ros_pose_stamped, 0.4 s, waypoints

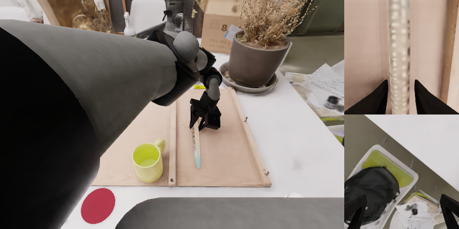R 378 -519 309, 0 0 -100, 77 64 0, 89. L 466 -18 23, -23 33 -91, 2 94 34, 32. Base. Camera 65 60 503, 69 1 -72, 1 -100 -1
right_pose: {position: {x: 0.3782, y: -0.5194, z: 0.3091}, orientation: {x: 0.422, y: 0.907, z: -0.001, w: 0.001}}
right_gripper: {position: 0.0893}
left_pose: {position: {x: 0.4663, y: -0.0178, z: 0.0227}, orientation: {x: 0.011, y: -0.978, z: -0.172, w: 0.115}}
left_gripper: {position: 0.0322}
base: {forward: 0.0000, left: 0.0000, turn_left: 0.000}

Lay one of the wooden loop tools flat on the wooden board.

right_pose: {position: {x: 0.3783, y: -0.5193, z: 0.3090}, orientation: {x: 0.422, y: 0.907, z: 0.000, w: 0.002}}
left_pose: {position: {x: 0.4669, y: -0.0200, z: 0.0200}, orientation: {x: 0.006, y: -0.992, z: -0.055, w: 0.117}}
left_gripper: {position: 0.0343}
